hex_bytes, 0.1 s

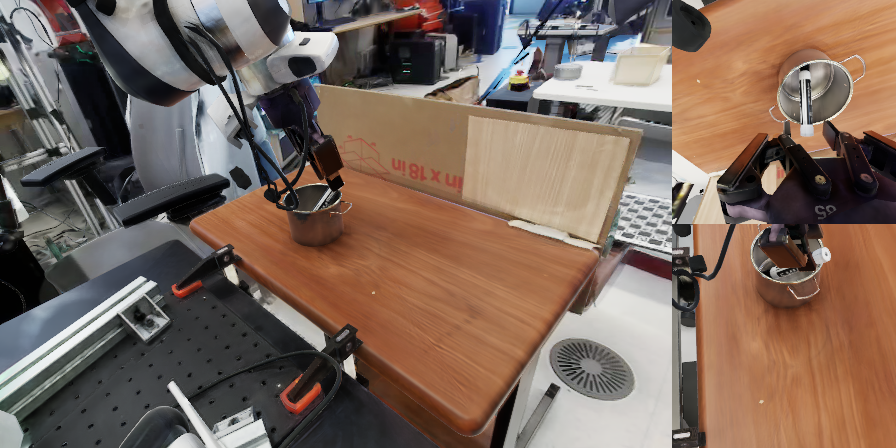R -40 262 550, 27 95 15, -43 -1 90, 47. Camera 360, -6 53 84, 99 11 0

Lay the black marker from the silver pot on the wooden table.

8018007FA800800800778
